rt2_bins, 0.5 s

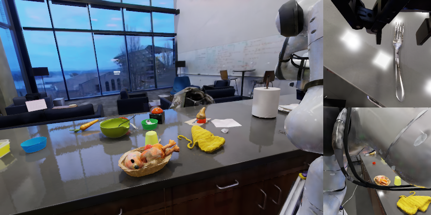R 146 -581 102, 1 1 -100, 5 -100 -1, 56. Camera 37 500 424, 73 -63 -26, -66 -75 -6

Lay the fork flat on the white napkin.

0 126 124 100 127 128 129 111
